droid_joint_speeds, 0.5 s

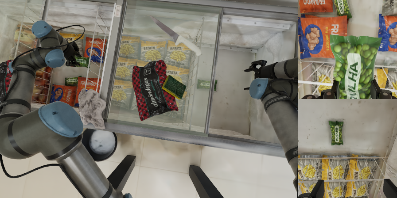R joints -88 -136 -83 -53 111 89, 699 -313 445, -7 34 -94, -100 -6 5, 88. L joints -58 -152 -61 -66 89 -60, 719 598 354, -10 -7 -99, 99 3 -11, 47. Camera 462 83 1343, 9 7 -99, 14 -99 -6

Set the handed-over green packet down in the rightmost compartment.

[0.04, 0.50, -0.07, -0.32, -0.01, 0.13, 0.00, 0.02, 0.30, 0.12, -0.42, -0.02, 0.05, 0.92]
